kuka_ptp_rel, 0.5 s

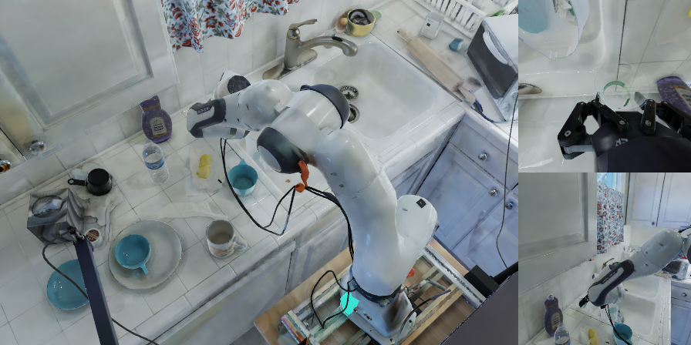R joints 15 43 -12 -102 42 180 -28, 772 -11 286, 57 -5 -82, 9 100 0, 78. Camera -115 473 1461, 42 -33 -85, -61 -79 0

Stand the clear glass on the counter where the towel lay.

PTP_REL {A1 0.05, A2 0.12, A3 -0.07, A4 0.06, A5 0.06, A6 -0.02, A7 -0.01}
